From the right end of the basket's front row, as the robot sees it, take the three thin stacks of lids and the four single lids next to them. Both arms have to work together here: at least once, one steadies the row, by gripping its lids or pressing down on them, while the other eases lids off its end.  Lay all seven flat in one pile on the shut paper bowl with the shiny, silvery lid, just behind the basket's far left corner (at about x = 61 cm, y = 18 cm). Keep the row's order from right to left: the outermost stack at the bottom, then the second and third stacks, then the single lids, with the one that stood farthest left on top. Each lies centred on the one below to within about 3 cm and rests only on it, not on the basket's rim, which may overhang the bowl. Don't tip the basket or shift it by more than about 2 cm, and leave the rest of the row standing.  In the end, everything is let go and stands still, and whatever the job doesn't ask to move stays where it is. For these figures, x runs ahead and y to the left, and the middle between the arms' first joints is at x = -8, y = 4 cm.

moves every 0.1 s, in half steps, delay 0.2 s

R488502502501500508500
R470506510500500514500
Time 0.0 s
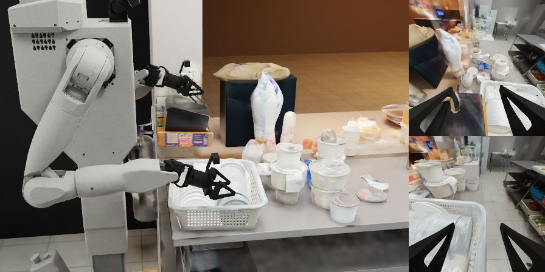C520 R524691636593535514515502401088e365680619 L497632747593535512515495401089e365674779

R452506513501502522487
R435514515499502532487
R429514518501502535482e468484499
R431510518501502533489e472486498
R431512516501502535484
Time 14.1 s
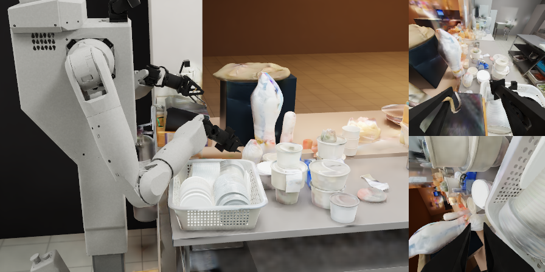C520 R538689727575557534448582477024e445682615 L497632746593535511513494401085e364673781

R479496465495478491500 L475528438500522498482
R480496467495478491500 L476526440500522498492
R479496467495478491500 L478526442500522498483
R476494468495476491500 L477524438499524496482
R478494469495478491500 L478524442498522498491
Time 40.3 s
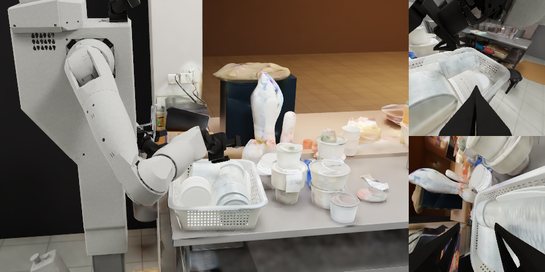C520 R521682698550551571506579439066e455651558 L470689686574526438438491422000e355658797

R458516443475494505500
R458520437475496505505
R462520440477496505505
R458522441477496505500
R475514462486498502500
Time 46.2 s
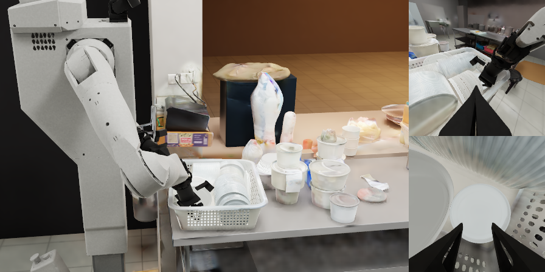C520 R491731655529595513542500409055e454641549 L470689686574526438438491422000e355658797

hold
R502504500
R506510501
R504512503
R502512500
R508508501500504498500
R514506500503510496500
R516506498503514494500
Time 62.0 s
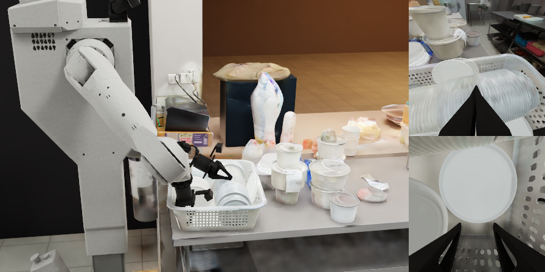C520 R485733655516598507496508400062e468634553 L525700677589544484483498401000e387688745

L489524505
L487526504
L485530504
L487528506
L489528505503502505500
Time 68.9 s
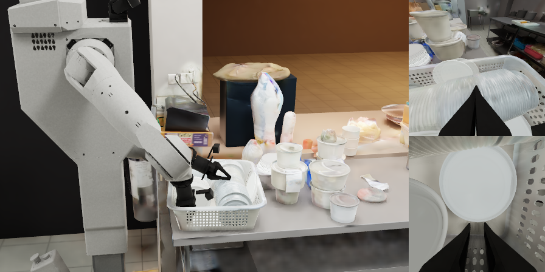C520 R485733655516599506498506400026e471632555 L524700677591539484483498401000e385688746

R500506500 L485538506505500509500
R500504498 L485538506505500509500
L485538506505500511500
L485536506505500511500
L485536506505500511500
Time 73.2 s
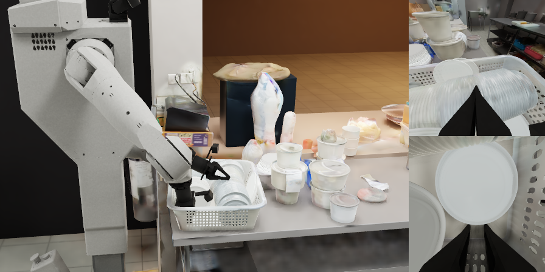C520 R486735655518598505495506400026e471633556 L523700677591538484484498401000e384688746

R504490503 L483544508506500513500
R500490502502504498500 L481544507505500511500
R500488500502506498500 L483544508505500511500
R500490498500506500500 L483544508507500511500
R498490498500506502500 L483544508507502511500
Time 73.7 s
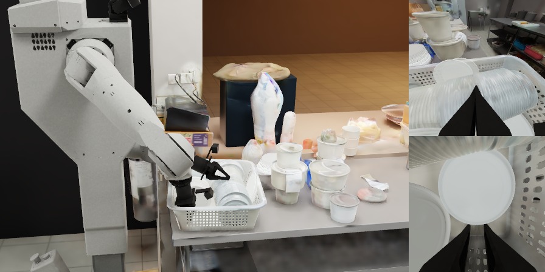C520 R486732656519598506491507401026e473631556 L523700677591538484484498401000e384688746

R498490498 L483544508506502513500
R498494498 L483544508506500513500
L483544508507500511500
R496502497 L483544508505500511500
R496502497 L483544508505500511500
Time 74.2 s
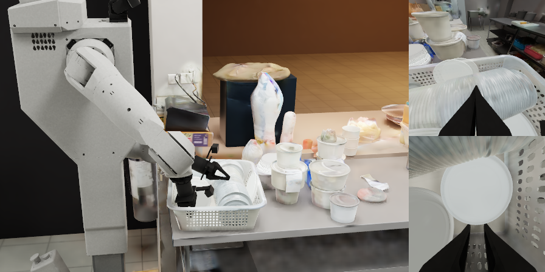C520 R487730656519598506488508401026e473629555 L523700677591538484483498401000e384688746

R496502497 L483544508505500511500
R496502497 L483544508505500511500
L483544508507500511500
L483544508506500513500
L483544508506500513500
R500498500500500500500 L483544508507500511500
R500496500500502500500 L483544508505500511500
R502492500502502498500 L483544508505500511500
R504490501 L483544508507500511500
R504488501502502498500 L483544508507500511500
R506488503502504498500 L483544508507500511500
R506486503 L483544508506500513500
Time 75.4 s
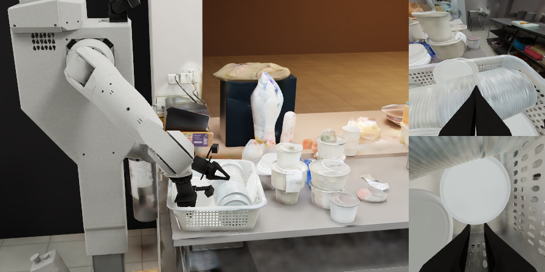C520 R487729655519598506487509401026e473628554 L523700677591538484483498401000e383688746

R506486503503502496500 L483544508505500511500
R508486503 L483544508507500511500
R506488503504502499500 L483544508507500511500
R506490503e491504495 L483544508506500513500
R506494503e490506497 L483544508504500513500
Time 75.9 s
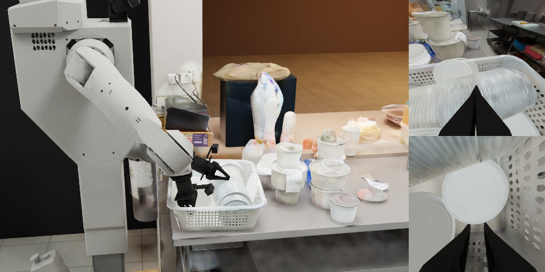C520 R487727655521598507484510402026e472628553 L523700677591538484483498401000e383688746

L483544508507500511500
L483544508507500511500
L485542508505500511500
L485544508507500511500
L483544508507500511500
L482544510507500511500
R504496501502502498500 L485544508507500511500
R506492501505502497500 L485542508505500511500
R506490499505504497504e468516483 L485542508505500511500
R507488497505504497500e458522480 L483544508507500511500
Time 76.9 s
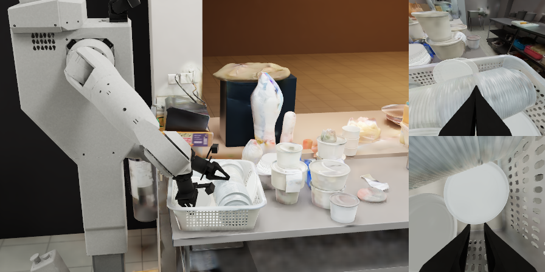C520 R488725655521597509484512402026e470628552 L523700677591538484483498401000e383688746

R505494495507504497500e456520480 L483544508506500513500
R490504488506502501500 L484544510506500513500
R489502490506502501505 L484544510507500511500
R496494497508502499505e466510483 L482544510507500511500
R500492500510502497505e460512482 L484544510507500511500
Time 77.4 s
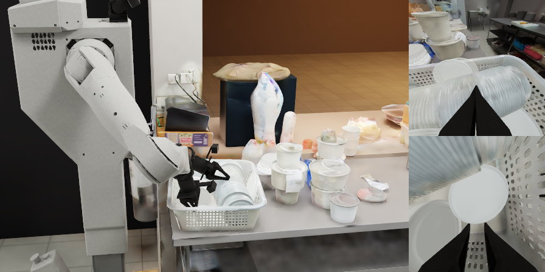C520 R490723655524596513481518403028e463631548 L523700677591538483483498401000e383688746

R494498497510502497500 L484544510507500511500
R488510488510500499506 L484544510504500513500
R495504493510498499505 L484544510507500511500
R493504495510498499506 L483544508507500511500
R492506497512498500505e468502483 L484544510507500511500
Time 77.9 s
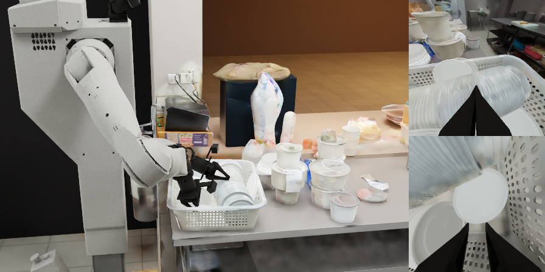C520 R492721655528593522481528406032e457631544 L523700677591538483483498401000e383688746

R492504497508498499500e473506488 L484544510507500511500
R490506497 L484542510507500511500
R494504497 L484542510507500511500
R493500503 L484544510507500511500
R492500503 L484544510507500511500
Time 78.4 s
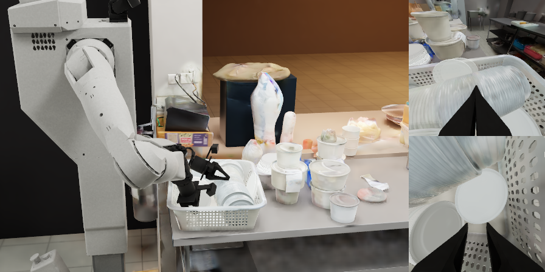C520 R491722654529592528483534407036e452631541 L523700677591538483483498401000e383688746

R493500503 L484544510507500511500
R496500501 L484544510507500511500
L484542510507500511500
R496506501496496501500 L484542510507500511500
R494510501494492501500 L484544510507500511500
R496510501492490501500 L484544510507500511500
R495512503492488503500 L484542510507500511500
R495512503493488503500 L484544510507500511500
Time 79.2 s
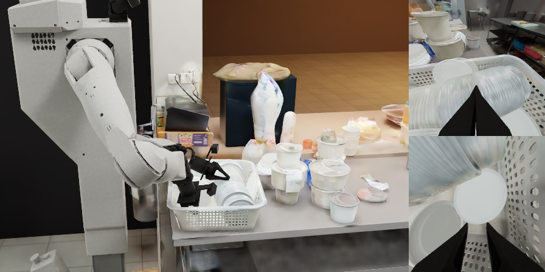C520 R491723653528592526485531406036e453631542 L523700677591538483483498401000e383688746

R497510504494488501500 L484542510505500511500
R496510501492490501500 L484542510507500511500
R496512501492490501500e501516510 L484542510507500511500
R497510504492488501500e499516510 L484544510507500511500
R492516501492490501500 L484544510507500511500
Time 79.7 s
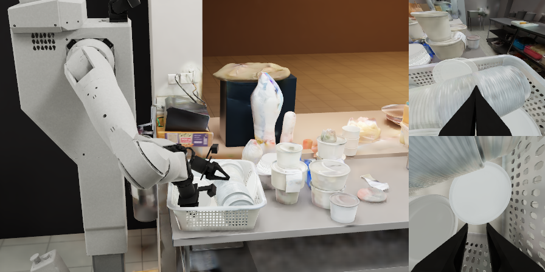C520 R490726653523595523494525403036e455632544 L523700677591538483483498401000e383688746

R494516501492490501500 L484542510507500511500
R494514501492490501500 L484542510507500511500
R495512503492490501500 L484544510507500511500
R497510504492492499500 L484542510507500511500
R497510504494494499500 L484542510505500511500
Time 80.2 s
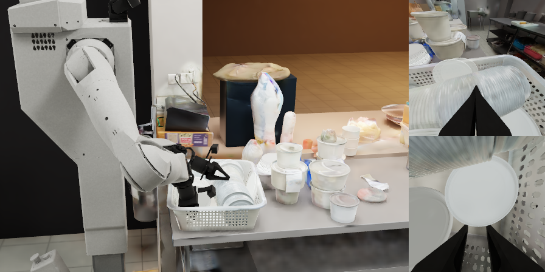C520 R489729653521596518503518402036e455635546 L523700677591538483483498401000e383688746

R496510501494494501500 L484544510507500511500
R498510500492494501500 L484544510507500511500
R500510502492494499500 L484542510507500511500
R499510506494494499500 L484542510507500511500
R497512504494496501500 L484544510507500511500
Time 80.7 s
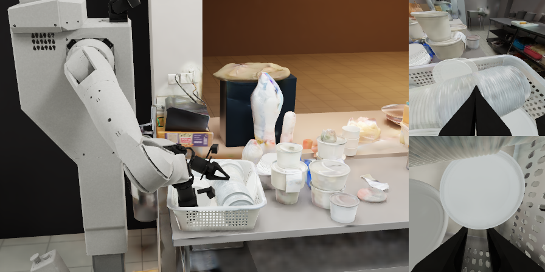C520 R488731653520597513508512401036e457637548 L523700677591538483483498401000e383688746

R498508502 L484544510507500511500
L484542510507500511500
L484544510507500511500
L484542510505500511500
L484542510505500511500
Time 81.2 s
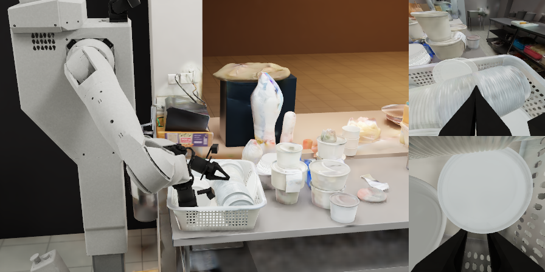C520 R488733654520598510510509401036e458638550 L523700677591538483483498401000e383688746

L484544510507500511500
L484544510507500511500
L484542510507500511500
R504494501 L486542510507500511500
R506490499502502500500 L488540510507500511500
R506488499 L491538509505500511500
R504490499 L491536509505500511500
R506490499502504500500 L491534507505500511500
R508488499 L493532507505500511500
R507486497502504498500 L493532505505500511500
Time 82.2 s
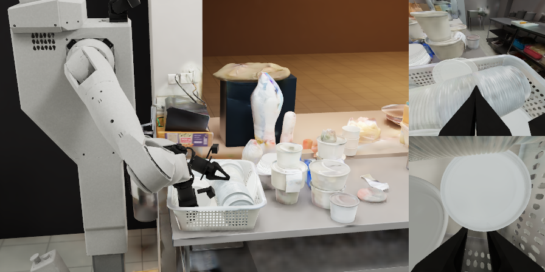C520 R488732654519598511510509401036e459638550 L523700677591539483483498402000e384688746

R508486497 L493530505505500511500
R508488497504502501500 L495528503505500511500
R508488497504504501500 L495526503505500509500
R510486497 L493526503503500508500
R508486497502502498500 L491528505503500508500
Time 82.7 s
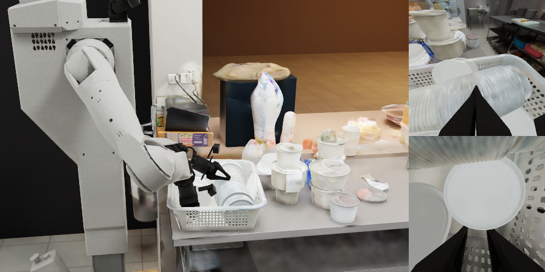C520 R489729654519597512508511401036e459637549 L524700677590540483483498402000e385688746

R510486499 L491528505503500508500
R513488496502502498500 L492528503503500508500
R512488498504502499500 L492528503503500508500
R512488498 L492528503503500508500
R512486498502504500500 L492528503503500507500
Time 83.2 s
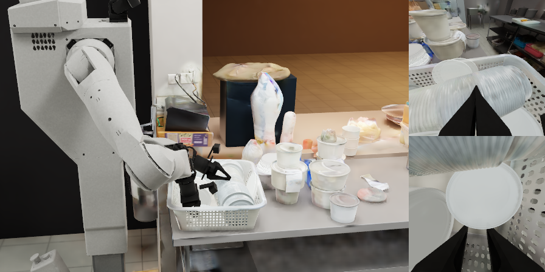C520 R490726654520597514507513401036e458635548 L524700677590541484483499402000e385688746

R512486498 L492528503503500507500
R510490499 L491526505503500507500
R508496497 L491528505503500508500
R505498497 L491526505503500508500
R505498497 L491528505503500507500
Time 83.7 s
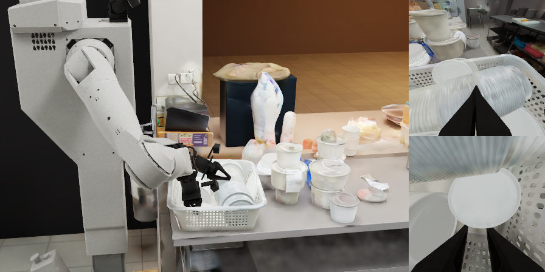C520 R491724655519597516506515401036e458634547 L524700677590540484483499402000e385688746

R504498499 L492528503503500508500
R504498499 L491528505503500508500
R502498498 L491528505503500507500
R502498498 L492528503503500507500
L491526505503500508500
L491526505503500508500
L491528505503500508500
R499498506508500499507 L492528503503500508500
R499496510514500500506 L490528503503500507500
R499494510514500500510 L490528503503500508500
R499496508514500500508 L491526505503500507500
R499496508516508500511 L491528505503500507500
R501494506514514500508 L491528505503500508500
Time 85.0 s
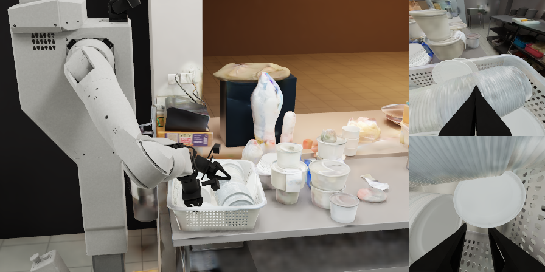C520 R492722657520595526506525403045e456633545 L524700677590540484483498401000e385688746

R502496502514516500510 L491526507503500508500
R501496504516516500508 L491526505503500507500
R502498500510520501505 L490528503503500507500
R500502498506522501500 L491528505503500508500
R502502500504522501500 L491526507503500507500
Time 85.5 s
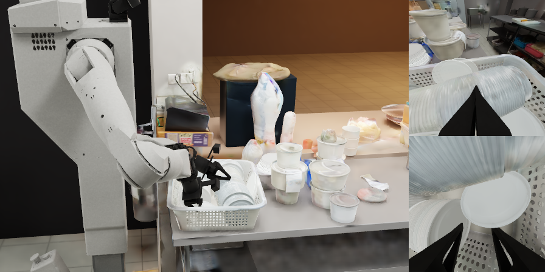C520 R493720659524591534495537407055e454632543 L524700677590540484483498401000e385688746

R500502502504522501500 L491528505503500507500
R500502502504522501500 L491528505503500508500
R498502502504522501500 L491526505503500508500
R497504504504522501500 L491526505503500507500
R497504504504522501500 L492528503503500507500
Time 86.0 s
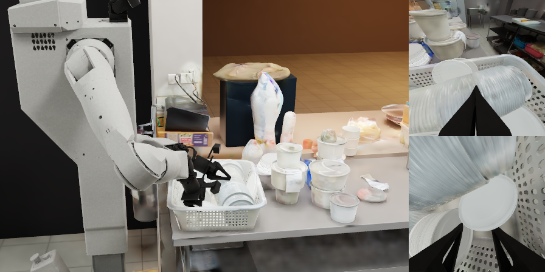C520 R496720657532589532476540411055e452633542 L524700677590540484483498402000e385688746

R497502506504522501500 L491528505503500508500
R497502506504522501500e483524506 L491526507503500508500
R493502505504512503500e483518504 L491528505503500507500
R483508504 L490528503503500508500
R485508504 L491528505503500508500
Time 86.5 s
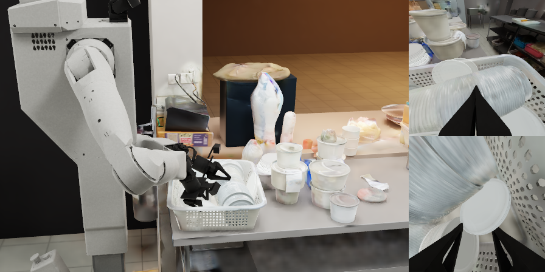C520 R499719657540588527459543420055e450636543 L524700677590540484483498402000e385688746

R493504503 L491528505503500507500
R493504503 L490528503503500507500
R493502503 L491526505503500507500
R497500504 L491526507503500508500
L491528507503500508500
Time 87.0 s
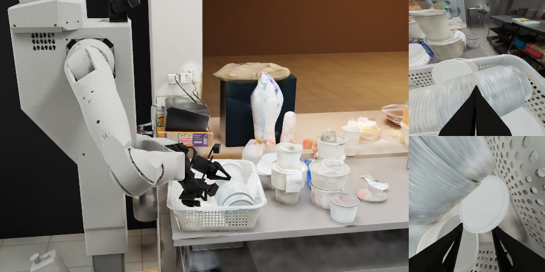C520 R497720657538588527459543419055e449637544 L524700677590540484483498402000e385688746

L491528505503500507500
L490528503503500507500
L489528505503500508500
L491526507503500507500
L491528505503500507500
R502500500502508498500 L491528505503500508500
R504498501504518499500 L491526505503500507500
R500500500506522499500 L489528505503500507500
R500500502506520499500 L491526505503500507500
R498500502504520501500 L491526507503500507500
R500500502504522501500e477526507 L491528507503500508500
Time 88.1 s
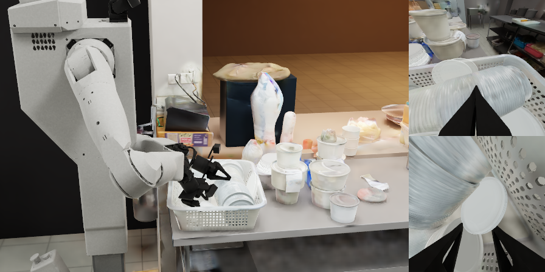C520 R498720658542587526451546426055e448639544 L524700677590540484483498402000e385688746

R502498502506522499500e471530508 L491528505503500507500
R494506499506522501500 L490528503503500507500
R488510496504520501496 L491528505503500507500
R497506495504522499500 L493526507503500507500
R501502494504522499495e460534510 L491526507503500508500
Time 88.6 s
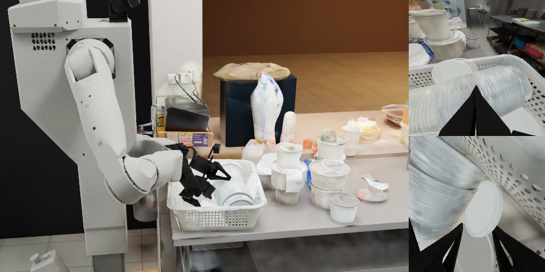C520 R500719657548585521438550440055e443644546 L524700677590540484483498402000e385688746

R503502494505522497500e452540513 L491528507503500508500
R495506493505524497500e447542515 L491528505503500507500
R485514492504524501500 L490528503503500507500
R482514497502512502500 L491526505503500508500
R492506499e485510506 L491526507503500507500
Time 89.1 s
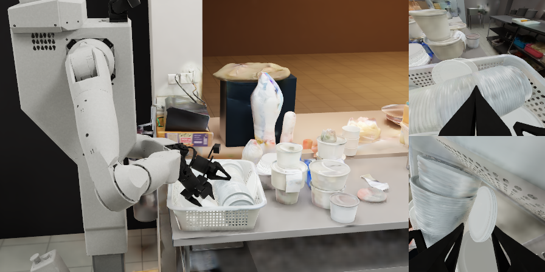C520 R502718656555582514429555455052e437650548 L524700677590540484483498402000e385688746

Re492506503 L489528505503500507500
R504498499 L491528505503500508500
R496502499 L491526505503500507500
R498502500 L489528505503500507500
L491528505503500508500
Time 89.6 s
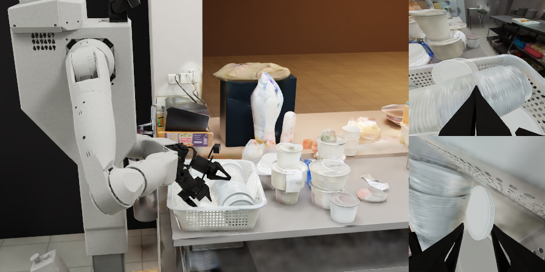C520 R500719656554583513427554458052e433653549 L524700677590540484483498402000e385688746

L491526507503500507500
L489528505503500507500
R502502500500500500495 L491528505503500508500
R502506500500500500495 L491528507503500508500
R500508500500500500493 L489528505503500507500
R500508500500500500495e468520510 L490528503503500507500
R500508498500500502492e462524511 L491526505503500508500
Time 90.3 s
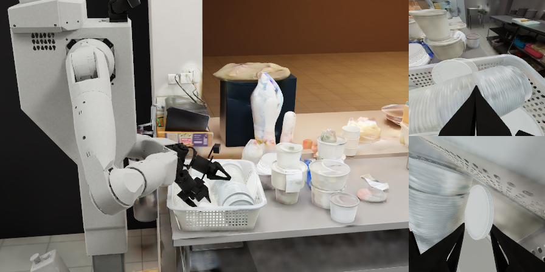C520 R500720656554583513427554458047e432653550 L524700677590540483483498402000e385688746

R490514499500500502494 L491526507503500508500
R482520499499500504491 L489528505503500507500
R488516498499500504494 L490528503503500507500
R498506498e483510506 L491526505503500507500
Re483510506 L491526507503500507500
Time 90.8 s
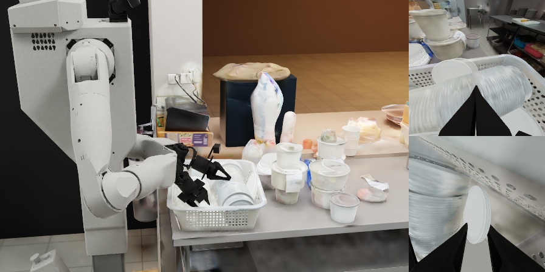C520 R499722655554584513427553457034e428656551 L524700677590540483483498402000e385688746

L491526505503500507500
R488508502 L491528505503500507500
R494504501 L491528507503500507500
L491526507503500507500
L491526505503500507500
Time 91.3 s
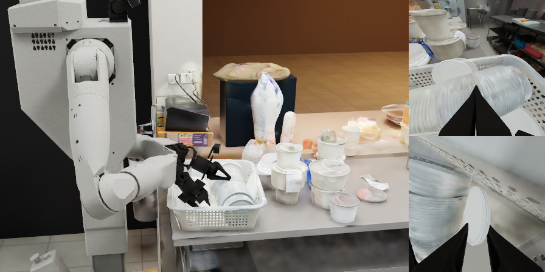C520 R500722655554583513427554458034e426657552 L524700677590540483483498402000e385688746

L491528505503500508500
R498500500500500500495 L491526507503500507500
R498500498500500500495 L491528505503500507500
R498498498500500500492 L491528505503500507500
R499496496500500500494e484504502 L491526505503500507500
R497494495500500500493e482506501 L491526505503500508500
